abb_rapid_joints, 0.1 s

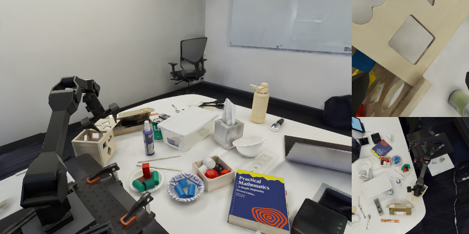R joints 53 153 131 -55 13 -24, 367 424 156, 31 5 -95, 92 -26 29, 85. Camera -28 -481 644, 63 64 -44, 70 -71 -3
MoveAbsJ [53.1,153.3,131.5,-54.9,12.8,-24.0], vmax, fine, tool0;
g_MoveTo 85.0;

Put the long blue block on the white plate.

MoveAbsJ [53.7,150.3,132.7,-61.5,8.2,-7.1], vmax, fine, tool0;
g_MoveTo 67.3;
